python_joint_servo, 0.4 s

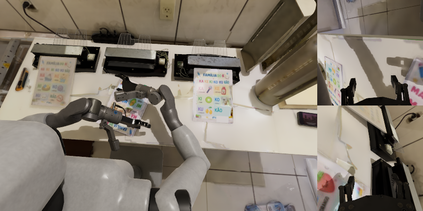R joints 22 26 -35 -89 -22 -16 35, 475 46 77, 38 88 -30, 61 0 79, 72. L joints -40 31 67 -118 36 -19 -59, 253 -115 57, -4 -71 -71, 4 71 -71, 72. Camera 94 -201 762, 36 3 -93, 8 -100 0
right.servo_j([0.384, 0.449, -0.616, -1.561, -0.379, -0.285, 0.617])
right.gripper.move(0.072)
left.servo_j([-0.693, 0.534, 1.167, -2.065, 0.632, -0.329, -1.031])
left.gripper.move(0.072)

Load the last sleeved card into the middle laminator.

right.servo_j([0.759, 0.374, -0.988, -1.404, -0.387, -0.220, 0.643])
